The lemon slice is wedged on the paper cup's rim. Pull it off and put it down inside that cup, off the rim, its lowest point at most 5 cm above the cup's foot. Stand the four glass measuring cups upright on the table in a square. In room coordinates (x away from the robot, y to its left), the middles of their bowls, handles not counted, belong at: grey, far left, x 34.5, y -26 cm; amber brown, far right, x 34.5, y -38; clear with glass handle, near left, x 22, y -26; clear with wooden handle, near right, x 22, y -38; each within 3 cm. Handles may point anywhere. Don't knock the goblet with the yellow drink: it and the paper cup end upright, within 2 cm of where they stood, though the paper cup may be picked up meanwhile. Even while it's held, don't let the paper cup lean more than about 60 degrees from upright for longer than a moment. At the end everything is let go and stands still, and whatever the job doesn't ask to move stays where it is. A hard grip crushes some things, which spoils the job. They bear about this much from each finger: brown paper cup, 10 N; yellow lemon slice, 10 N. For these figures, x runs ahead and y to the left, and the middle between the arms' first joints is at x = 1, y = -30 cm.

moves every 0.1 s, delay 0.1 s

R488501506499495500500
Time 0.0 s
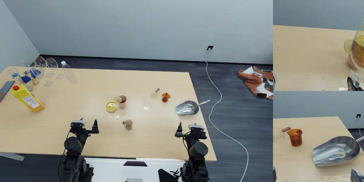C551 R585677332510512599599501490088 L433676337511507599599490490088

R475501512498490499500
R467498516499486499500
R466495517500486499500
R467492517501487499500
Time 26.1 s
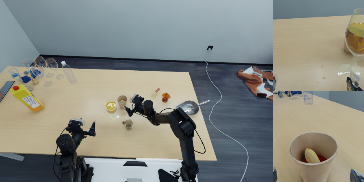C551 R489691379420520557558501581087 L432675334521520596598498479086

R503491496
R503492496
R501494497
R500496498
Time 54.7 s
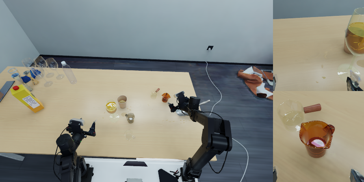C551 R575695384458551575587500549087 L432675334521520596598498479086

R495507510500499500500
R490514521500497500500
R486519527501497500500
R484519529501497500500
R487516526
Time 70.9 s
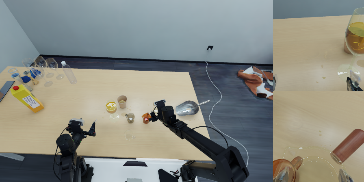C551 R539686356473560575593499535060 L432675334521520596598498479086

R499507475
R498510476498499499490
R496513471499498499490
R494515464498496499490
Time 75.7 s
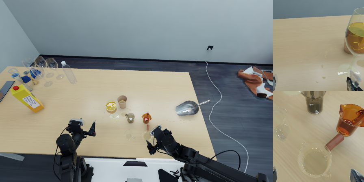C551 R529690316450561562577498564087 L432675334521520596598498479086

done
